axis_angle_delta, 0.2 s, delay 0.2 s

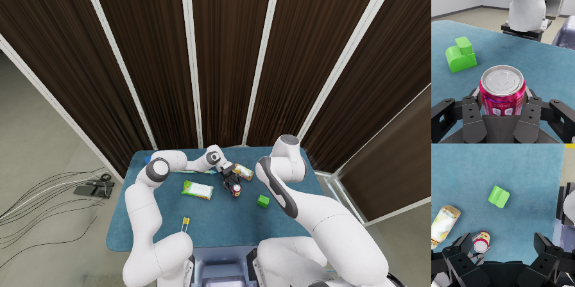R 324 -246 300, -3 1 -100, -100 -1 3, 85. L 394 -110 53, -75 -47 -46, -53 85 0, 50. Camera -87 46 1128, 63 -2 -77, -3 -100 0

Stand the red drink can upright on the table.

left position: 0.0 0.0 0.0; rotation: -0.50 0.56 -0.66 0.3; gripper: 8.5
